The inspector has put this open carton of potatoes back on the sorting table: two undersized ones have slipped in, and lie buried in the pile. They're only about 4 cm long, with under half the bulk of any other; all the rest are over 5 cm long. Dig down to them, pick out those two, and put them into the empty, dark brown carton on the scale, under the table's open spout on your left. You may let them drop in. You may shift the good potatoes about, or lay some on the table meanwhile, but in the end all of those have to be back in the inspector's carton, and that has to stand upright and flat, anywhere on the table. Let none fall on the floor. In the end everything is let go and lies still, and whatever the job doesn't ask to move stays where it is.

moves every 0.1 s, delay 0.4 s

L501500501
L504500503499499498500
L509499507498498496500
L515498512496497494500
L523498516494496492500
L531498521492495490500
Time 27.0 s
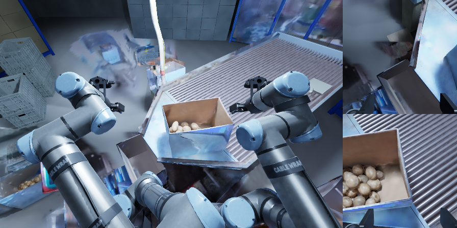C548 R580633373499588548600501501088 L426634375500588548600500500088

L539499526490494489500
L547500530488492489500
L555501533486491489500
L563503535485490490500
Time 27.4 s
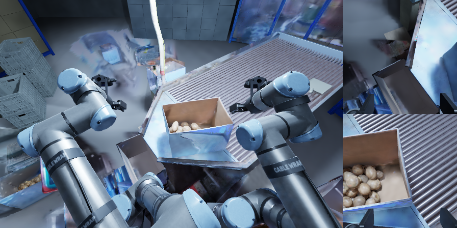C548 R580633373499588548600501501088 L431634379504590544600494503088

L572506536483489491500
L581509536483489492500
L589512534482488494500
L596515531482488496500
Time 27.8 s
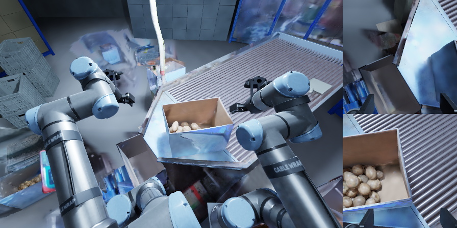C548 R580633373499588548600501501088 L443634387510593534598485512088

L603518527482488499500
L607521521483488501500
L610523515485488503500
L611525509486488505500
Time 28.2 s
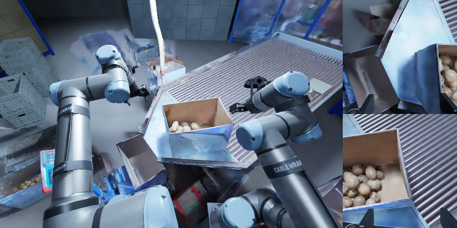C548 R580633373499588548600501501088 L460636394513596523596481522088

L609526503488488506500
L605527497490489507500
L598526493492490507500
L588524489493492507500
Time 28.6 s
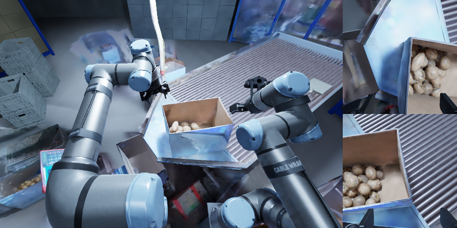C548 R580633373499588548600501501088 L485641400511599511593486534088

L576522488495493507500
L561518488496495506500
L545513490498496504500
L529509493499498503500
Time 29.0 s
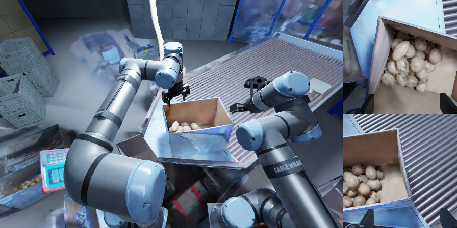C548 R580633373499588548600501501088 L510647399505600503590494543088

L517505496
L509503498
L504501499
L502501500
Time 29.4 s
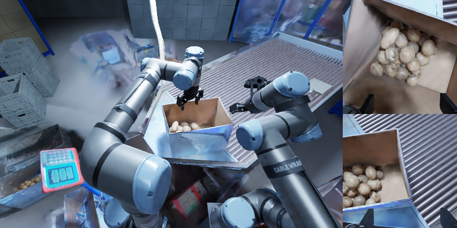C548 R580633373499588548600501501088 L524651397501600500588499547088

hold
hold
hold
hold
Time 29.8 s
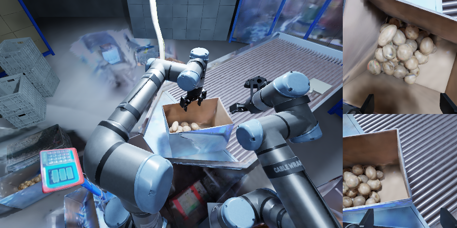C548 R580633373499588548600501501088 L526652396500600500588500547088

hold
L500503501500498500500
L501514505500493499500
L501530511500486499500
L501549517501478499500
L501567522501470498500
L499582523502464498500
L498593522502459497500
L495599518502456497500
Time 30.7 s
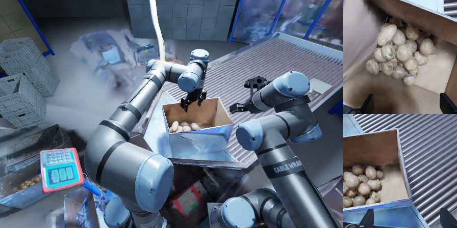C548 R580633373499588548600501501088 L526656398500600500585500553088

L493600513501455497500
L491596508501457497500
L490586503501461497500
L490572500501467497500
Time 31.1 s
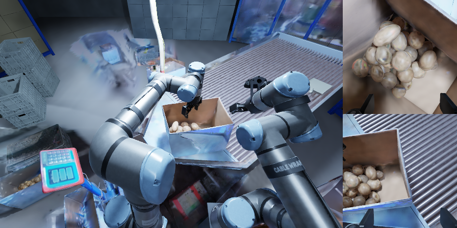C548 R580633373499588548600501501088 L526679404501600502561497579088

L492554498501475498500
L494535498500483499500
L496520498500490499500
L498511499500495499500
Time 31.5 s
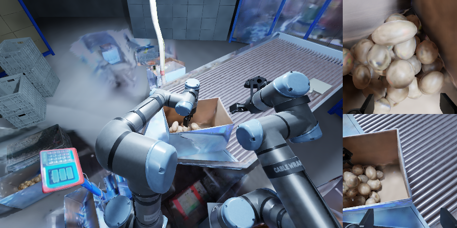C548 R580633373499588548600501501088 L524700405503600504532495595088

L499505500
L499503500
hold
hold
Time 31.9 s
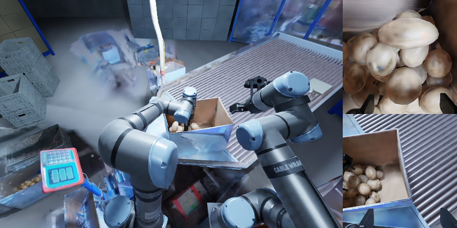C548 R580633373499588548600501501088 L523706405503600505522495598088

hold
hold
hold
hold
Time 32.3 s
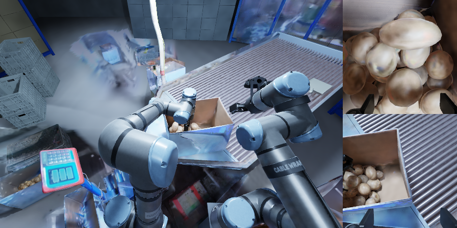C548 R580633373499588548600501501088 L523707405503600505521495598088

hold
L500502500499500501486
L500505500499500502486
L500508499498500502486
L500510499498500503490
L501511499498501503495
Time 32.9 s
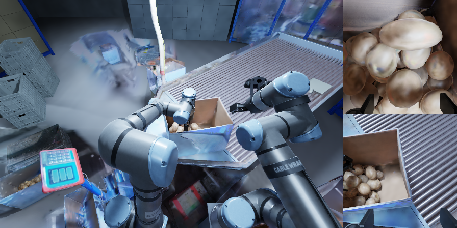C548 R580633373499588548600501501088 L523707405504600505521495598088

L500511499498501503500
L500511499
L500511500
L501511500
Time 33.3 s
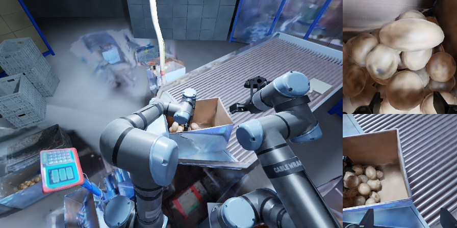C548 R580633373499588548600501501088 L523709405502600503521497598074

L501511500
L501511500
L501512499
L501512500
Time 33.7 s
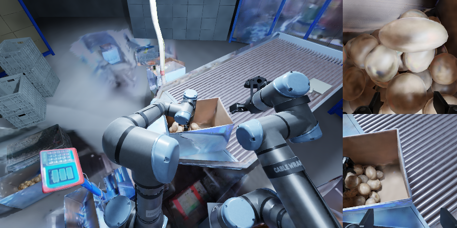C548 R580633373499588548600501501088 L523711405500600502522498598074

L500512500
L500512500
L500512500
L500509499500500500460
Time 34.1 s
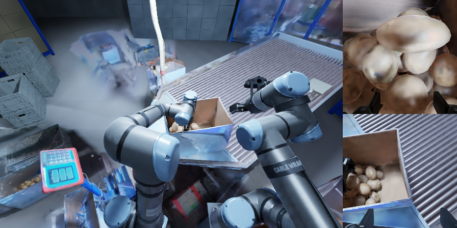C548 R580633373499588548600501501088 L523714405500600502522498598074

L500506499500500500460
L500504499500500500460
L500502500
L500502500500500500460
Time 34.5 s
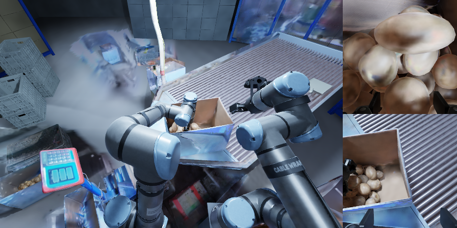C548 R580633373499588548600501501088 L523716405500600502522498598074

L500501500500500500460
L500501500500500500460
L500501500499500500460
hold
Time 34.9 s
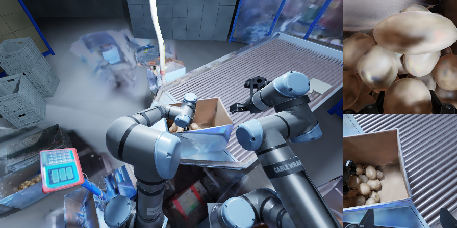C548 R580633373499588548600501501088 L523717405500600502522498598062

hold
hold
hold
L503493499
L505485499
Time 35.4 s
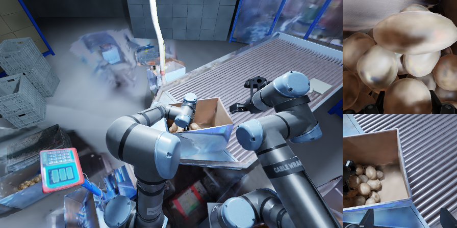C548 R580633373499588548600501501088 L523717405500600502522498598062

L517475498
L528465499
L532469499500499500490
L532477499499498500490
L530487499498498500490
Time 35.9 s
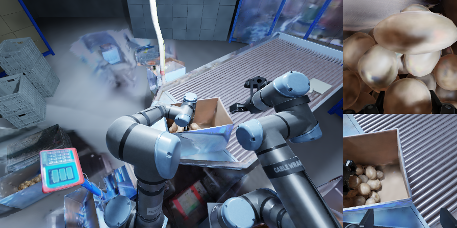C548 R580633373499588548600501501088 L524715405500600501522499598062

L528495498497497500490
L527498498497497500490
L526500498497497500490
L521500499497498501490
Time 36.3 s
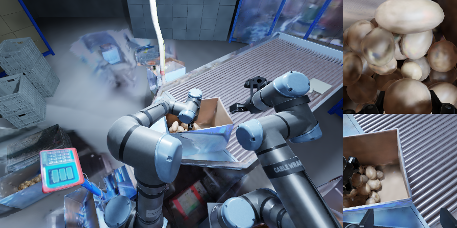C548 R580633373499588548600501501088 L531709405500600500520500598062

L520503499497497501490
L519505499497497501490
L520508499496497500490
L521509498496497500490
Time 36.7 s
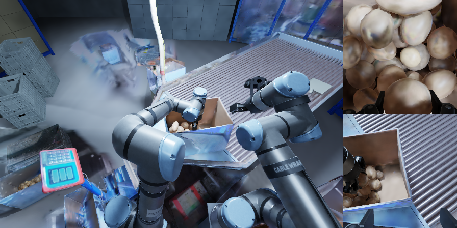C548 R580633373499588548600501501088 L537709404500600498518502598062

L522510498496497500490
L523510498496497500490
L521510498496497500490
L519511498496497501490
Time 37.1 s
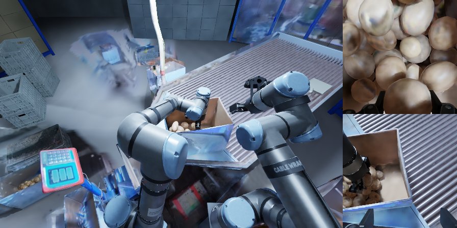C548 R580633373499588548600501501088 L541711404499600495516505599062

L518513499496496501490
L517515499496496501490
L517516499496496501490
L517517498496497500490
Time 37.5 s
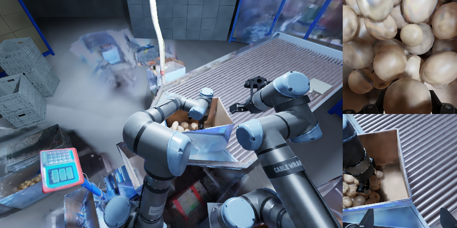C548 R580633373499588548600501501088 L546713404500600492513508599062

L518518498496497500490
L517517498496497500490
L515518498497497500490
L513519499497497500490
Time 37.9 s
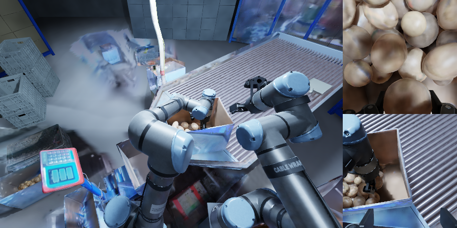C548 R580633373499588548600501501088 L550717404499599488510512599062

L512520499498498500490
L511521499498498500490
L511521499
L511521499498498500490
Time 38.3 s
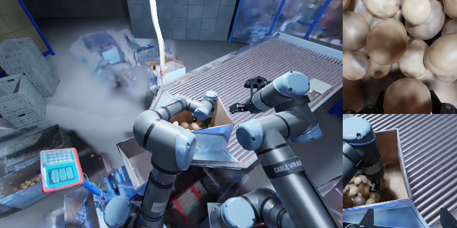C548 R580633373499588548600501501088 L554722403499599485508515599062

L510520500
L508520500
L506521500
L505521500
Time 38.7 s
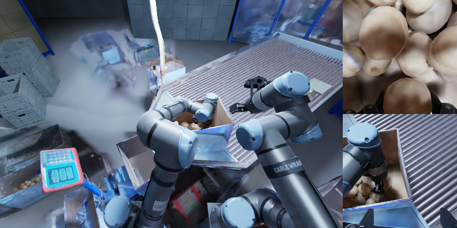C548 R580633373499588548600501501088 L556727403500599484506516598062

L504516500500500500514
L502512499500500500512
L501507499500500501512
L500504500500500501512
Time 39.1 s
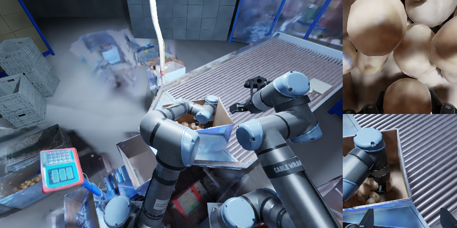C548 R580633373499588548600501501088 L558733403500599483505517598062

L500503500500500501511
hold
hold
hold
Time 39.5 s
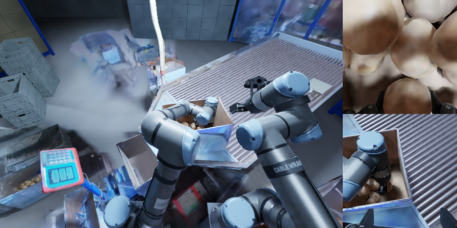C548 R580633373499588548600501501088 L558735403500598483505517598074

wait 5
L498492500
L497484501
L482465501505504502500
L468447503510509505500
L451437502515513508481
L439432501518516510481
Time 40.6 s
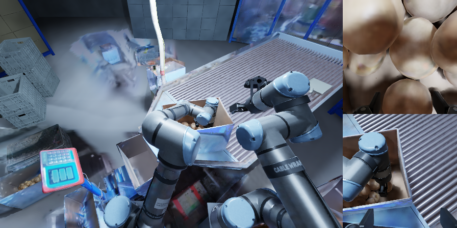C548 R580633373499588548600501501088 L558735403499598482505518598073

L450447501515513508481
L445447501516513509490
L441447500516514509492
L453459500513511507500
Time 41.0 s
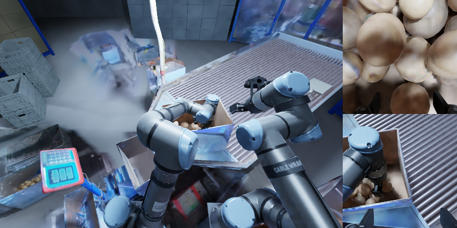C548 R580633373499588548600501501088 L548721403492599493514508599068

L465470500509508505500
L479482500506504503500
L489491500503502502500
L495495501
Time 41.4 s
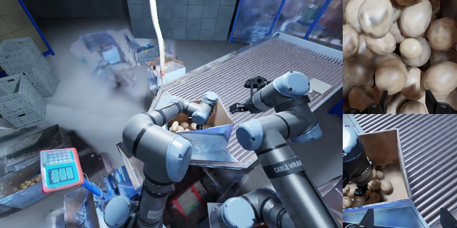C548 R580633373499588548600501501088 L536709403485599507524497597054

L497497501
L499498501
hold
hold
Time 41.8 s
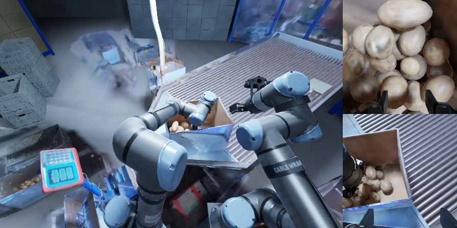C548 R580633373499588548600501501088 L532706403483598510527494596054

hold
hold
L499504501498506501495
L497508502496513503495
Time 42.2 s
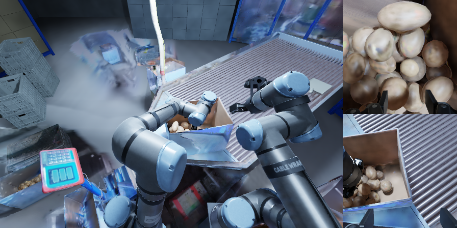C548 R580633373499588548600501501088 L532706403483598511527494596054

L495511504495519504495
L494515504493523506490
L493516505493525506500
L492516505493527507500
L492516506493527507500
L492516506493527507504
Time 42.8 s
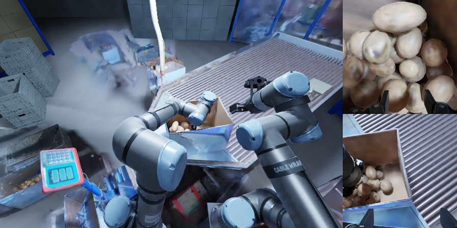C548 R580633373499588548600501501088 L531707404482598510538497593049

L492517506493527507505
L492517506493527507505
L492517506492527507505
L493516506492528507500
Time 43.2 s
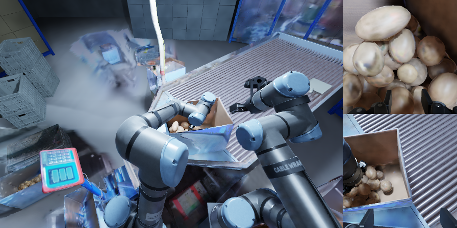C548 R580633373499588548600501501088 L529710405479597509557505582044

L493516506492528507500
L493516505493528507500
L494516504495521505500
L495515503496514504500
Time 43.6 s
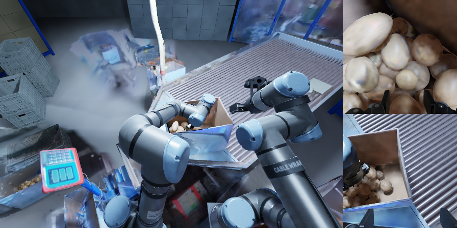C548 R580633373499588548600501501088 L527714406475597508573513567050

L496515501498508502500
L497514501498504501500
L497514500
L497514500
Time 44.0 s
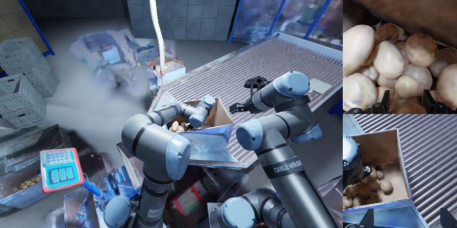C548 R580633373499588548600501501088 L526718408472596509585520549050

L497514500
L497514500
L497514500
L498514500
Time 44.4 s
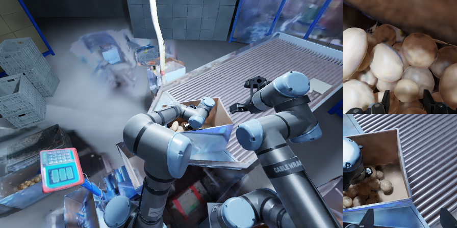C548 R580633373499588548600501501088 L525720408472596509586521546050

L498512499500500500460
L499509499500500500460
L499506499500500500460
L499504499
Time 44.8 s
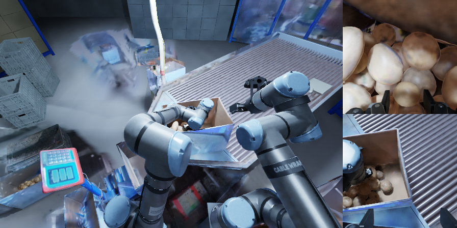C548 R580633373499588548600501501088 L524723408472596508586521546050

L500503499500500501462
L500503499500500501465
L500503499499500501465
L500502499499500500465
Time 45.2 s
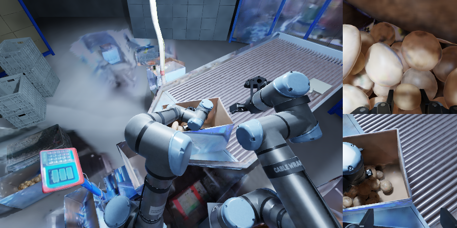C548 R580633373499588548600501501088 L524724408472596509586521546036

L500502499
hold
hold
hold
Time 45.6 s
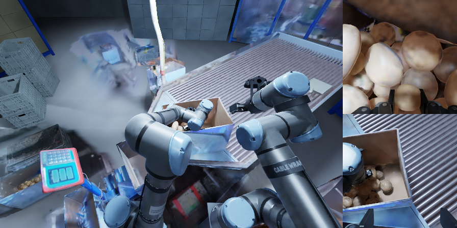C548 R580633373499588548600501501088 L524725408472595509586521547036

L501493498
L502485498
L496462495498506498490
L491440494497512496490
L482423492496518494490
L473414490495522493490
L477432492496518494490
L471432490496518494490
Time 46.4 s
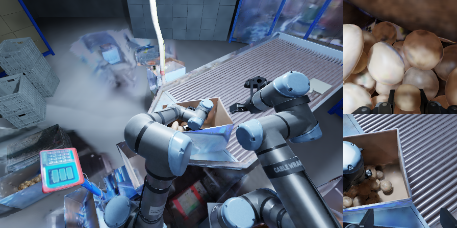C548 R580633373499588548600501501088 L524720407472596508587522544036

L467431489495519493490
L461425488495521492490
L456420486494523492490
L465437489496518494490
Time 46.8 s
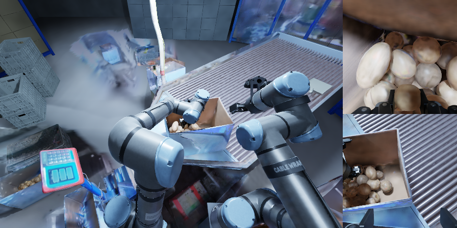C548 R580633373499588548600501501088 L517700405479598508595518527036

L463435489496519493490
L461433488496519493490
L456427487495521492490
L465441489496517494490
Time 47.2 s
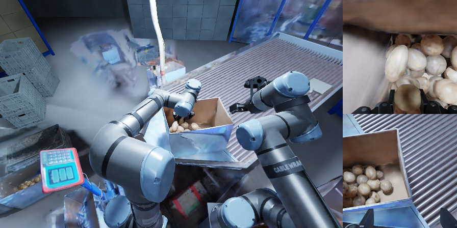C548 R580633373499588548600501501088 L509685403486599506598513511036

L462438488496518494490
L460435488495519493490
L455428487495522493490
L464441489496517494490
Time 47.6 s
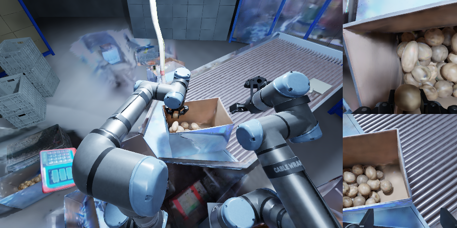C548 R580633373499588548600501501088 L499670400492600504600508495036

L475457491497512496490
L486474494499507497490
L493486496500504498490
L497492498
